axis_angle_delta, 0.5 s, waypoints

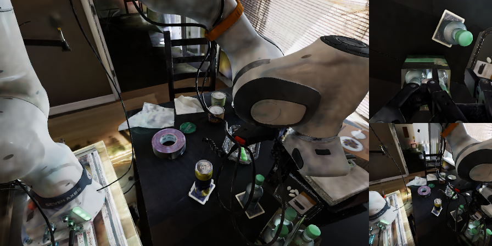R 466 -302 223, 3 1 -100, 97 23 3, 41. Camera 155 -401 647, 37 66 -66, 86 -52 -3

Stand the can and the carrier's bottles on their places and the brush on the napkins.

position: -3.8 -7.1 -1.1; rotation: -0.15 0.84 -0.51 2.5; gripper: 4.1
